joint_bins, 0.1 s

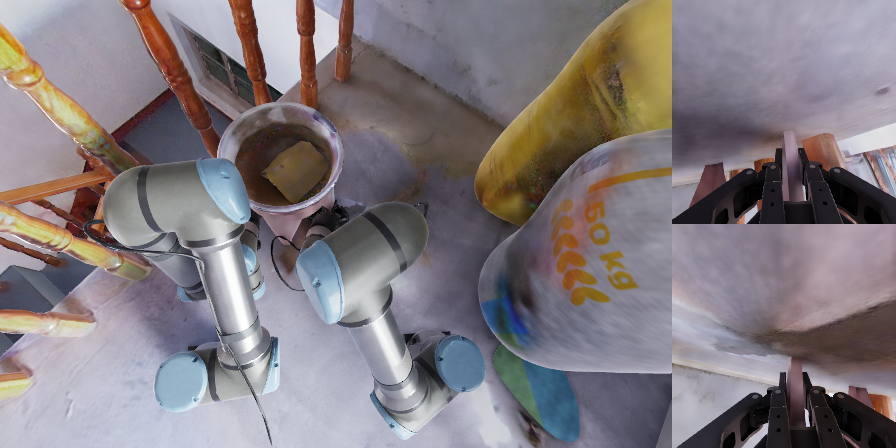R joints 122 -48 132 -219 -129 -161, 481 -49 29, 79 -24 -56, 17 97 -18, 20. L joints -84 -135 -147 69 88 -168, 510 217 34, 82 7 -56, 3 98 17, 21. Camera 71 5 992, 33 -6 -94, -6 -100 5

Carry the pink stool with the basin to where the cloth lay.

128 129 128 126 128 128 166 128 128 128 129 128 128 164
